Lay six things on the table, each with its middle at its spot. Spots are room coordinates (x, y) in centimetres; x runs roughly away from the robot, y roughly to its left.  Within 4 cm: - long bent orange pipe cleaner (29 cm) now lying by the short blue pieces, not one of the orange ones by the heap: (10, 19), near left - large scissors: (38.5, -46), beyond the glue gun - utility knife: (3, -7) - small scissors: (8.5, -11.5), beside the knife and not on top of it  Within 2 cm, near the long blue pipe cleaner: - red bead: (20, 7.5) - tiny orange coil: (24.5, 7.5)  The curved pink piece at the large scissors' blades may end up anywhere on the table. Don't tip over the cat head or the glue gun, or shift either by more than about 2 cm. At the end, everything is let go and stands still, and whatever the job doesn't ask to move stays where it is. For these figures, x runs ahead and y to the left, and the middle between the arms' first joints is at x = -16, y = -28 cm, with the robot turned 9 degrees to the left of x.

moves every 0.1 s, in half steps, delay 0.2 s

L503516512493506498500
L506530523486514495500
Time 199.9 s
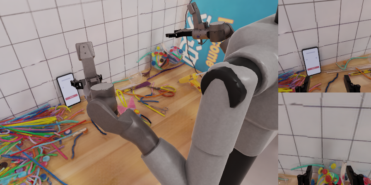C537 R543599516431528566569501572070e632624420 L449602406463529588592500539071e532625313

L509552539476524494492
L510566551469530491492
L512576559463532492489
L511578561462534495493
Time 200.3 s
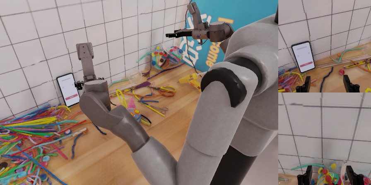C537 R543599516431528566569501572070e632624420 L451610412476542588596500527066e523622311

L513580561462536497490
L510580559461534499493
L510580559460534504490
L509578562462536505493
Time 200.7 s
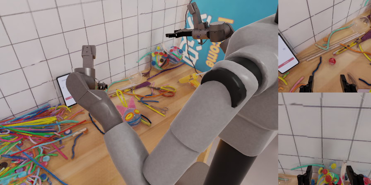C537 R543599516431528566569501572070e632624420 L455629426501568574600499499052e501612316

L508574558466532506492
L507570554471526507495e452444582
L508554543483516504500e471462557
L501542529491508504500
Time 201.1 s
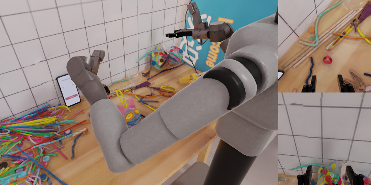C537 R543599516431528566569501572070e632624420 L458645438514583554597500476042e488603329

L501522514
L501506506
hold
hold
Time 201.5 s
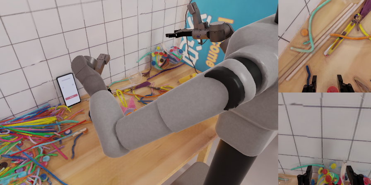C537 R543599516431528566569501572070e632624420 L458651441514586550596500472042e486599335

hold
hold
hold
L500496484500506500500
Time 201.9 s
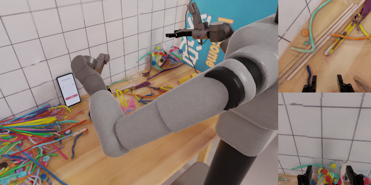C537 R543599516431528566569501572070e632624420 L458651441514586550596500472042e485599334

L498492467500514500500
L492492440498522500500
L488494425498526500500e472460443
L484500428498522500500e473456447
L480504435497520503500
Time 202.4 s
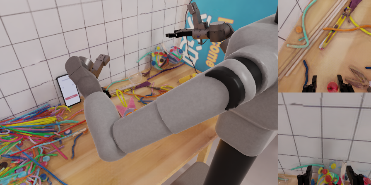C537 R543599516431528566569501572070e632624420 L459649432523585548591500458042e483596329

L493510463498512500500
L497516486500504500500
L503514495e493488498
L501506498e491486498
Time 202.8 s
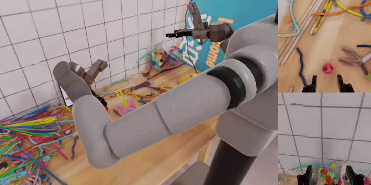C537 R543599516431528566569501572070e632624420 L456650424526586545586501449042e480591323

L495502495
L496498499
hold
hold
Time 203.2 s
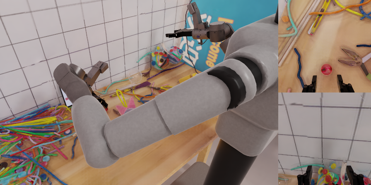C537 R543599516431528566569501572070e632624420 L457651424526586544586500449042e480590322

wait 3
L502506501
L502510501
L503514503
L505516505e493490506
L508516506e491486506
L500516502
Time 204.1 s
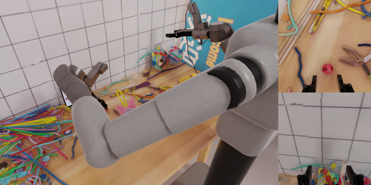C537 R543599516431528566569501572070e632624420 L457652424526585545586500449042e480590322

L500508500
L503508503
L506510509
L508514508e495492512
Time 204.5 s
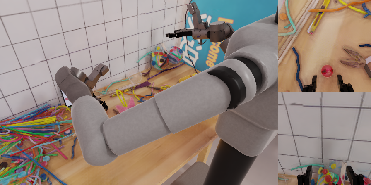C537 R543599516431528566569501572070e632624420 L457655425526586545586500449042e479588323

L506514509e494490510
L501512504
L504510507
L509510510
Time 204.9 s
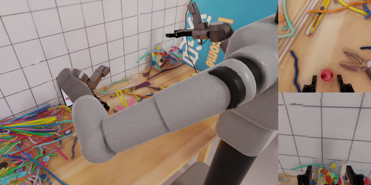C537 R543599516431528566569501572070e632624420 L458657426526586544586500449042e478588324

L509512510
L506512509
L505512505e496494509
L504512501e496492507
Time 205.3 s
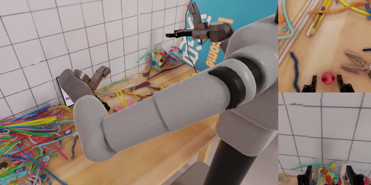C537 R543599516431528566569501572070e632624420 L459659428526586545586500449042e478588325

L500512498
L498510499
L500510500
L502512501
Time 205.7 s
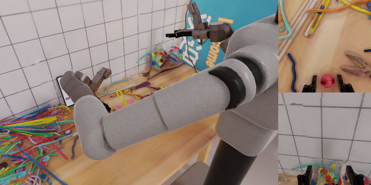C537 R543599516431528566569501572070e632624420 L459661428526586545586500449041e478588326

L500500500
L500500500
hold
hold
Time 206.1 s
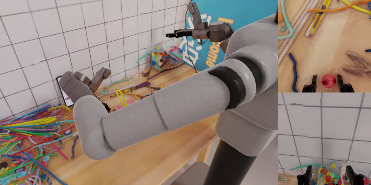C537 R543599516431528566569501572070e632624420 L458661428526585545586501449041e478588326

L502502501500500500478
L502500501500500500478
L502486501500500500487
L502472501502500500492
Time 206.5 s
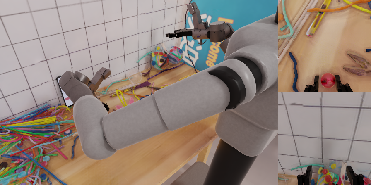C537 R543599516431528566569501572070e632624420 L458661428526586545586500449030e478588326

L501458496502500500492
L500450492500500500492
L502456491
L504462491
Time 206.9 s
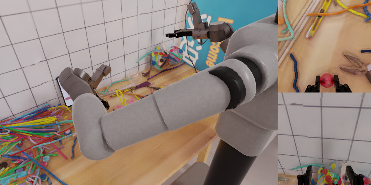C537 R543599516431528566569501572070e632624420 L459655427527586544586500449028e477586324

L502480493
L498492499
Le497490497
Le497490497
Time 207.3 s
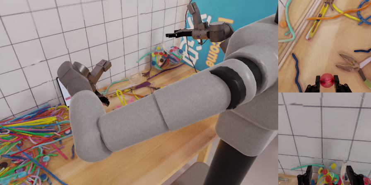C537 R543599516431528566569501572070e632624420 L460650426526586544586500449028e476584322

L496498499
hold
hold
hold
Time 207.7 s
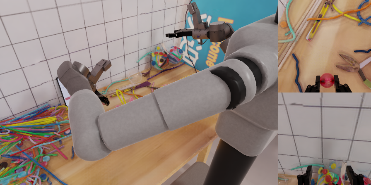C537 R543599516431528566569501572070e632624420 L460650426526585545586500449028e476583322

hold
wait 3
L496498476500510500490
L493496452500520500490
L501496419499522502490
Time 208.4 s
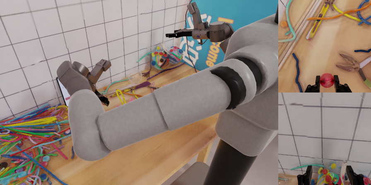C537 R543599516431528566569501572070e632624420 L460650425528585544584500446028e476582319

L519496399499522502490
L540512402498514499490
L546524419
L539546449
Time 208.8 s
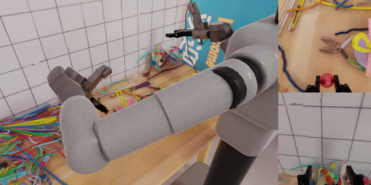C537 R543599516431528566569501572070e632624420 L463649407533585540576501435028e477578309

L524562472
L515554486
L511540493
L506520499500500500514
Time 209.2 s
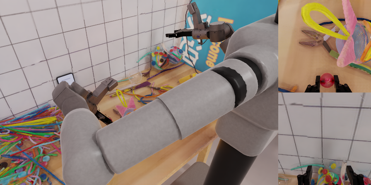C537 R543599516431528566569501572070e632624420 L468659400534586539576500435028e479576302

L504508499500500500512
L502502500500500500509
hold
hold
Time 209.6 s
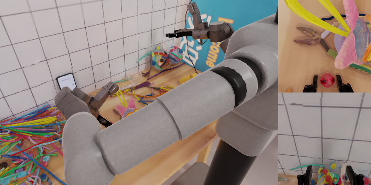C537 R543599516431528566569501572070e632624420 L468661400533586539576500435038e479577302

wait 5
L498480499
L495460495
L477430508504492499500
L463414519505482497500
L444416542511468493500
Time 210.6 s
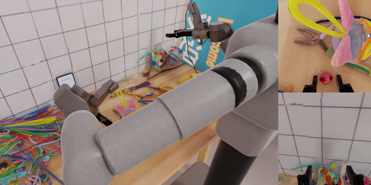C537 R543599516431528566569501572070e632624420 L468654400534585540577499436039e479575301

L432426560516460490500
L424438570518454491493
L424442576519452493493
L430448577519452493493
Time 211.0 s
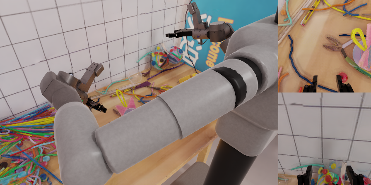C537 R543599516431528566569501572070e632624420 L455639411525579557592499460037e478575302

L435452580519450495500
L452466582517450496495
L467476584516450498500
L491492591512452499500e521584563
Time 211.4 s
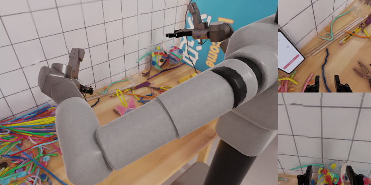C537 R543599516431528566569501572070e632624420 L441631425506571571600499493030e478579307

L507504595508452500500e535600586
L535524601505452497500
L551536601501454496500
L569548598499460494500
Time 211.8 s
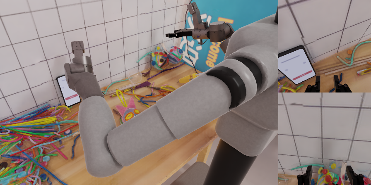C537 R543599516431528566569501572070e632624420 L437630442476566571595501532027e484595321

L572552594497462495500
L566560585499460494500
L557560583501460496500
L535564561504460501500
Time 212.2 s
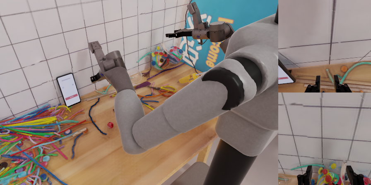C537 R543599516431528566569501572070e632624420 L449642462453567557577501563027e502611349

L520566547507462504500
L506558525506470507500e527480553
L502544516504478507500e510478541
L496518507499490506500
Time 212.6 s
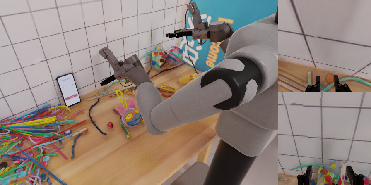C537 R543599516431528566569501572070e632624420 L453654472437563545557499582027e515611365

L501506506
L499496504
hold
hold
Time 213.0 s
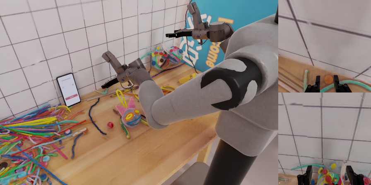C537 R543599516431528566569501572070e632624420 L452657472433561541553501585027e516609368

hold
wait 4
L497510505502500500495
L494518510501500498495
L493518506
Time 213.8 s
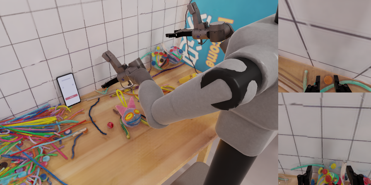C537 R543599516431528566569501572070e632624420 L452657473433561542553500585025e516608369

L495512503
L498508500500500502486
L498502500500500502486e490494500
L500500500500500500493e490494500
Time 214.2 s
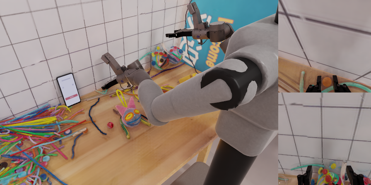C537 R543599516431528566569501572070e632624420 L451660474433562542553499585017e515607371

L493500496499500502493
L495500495498498500493
L495486495
L498472499
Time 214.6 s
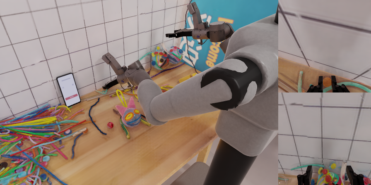C537 R543599516431528566569501572070e632624420 L452660474434562542553499585017e515607370

L502460491
L505456478
L508466475e479514466
L509474479e480510470
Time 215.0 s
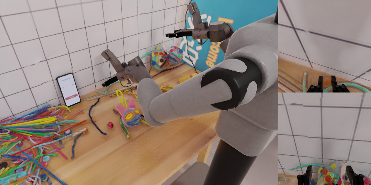C537 R543599516431528566569501572070e632624420 L452653472433562541553500585017e513608368

L501484487
L501496498
L501504498
L501504498
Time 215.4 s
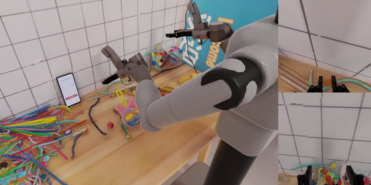C537 R543599516431528566569501572070e632624420 L453649470433562542553499585017e511609365

L501504498
hold
hold
hold
hold
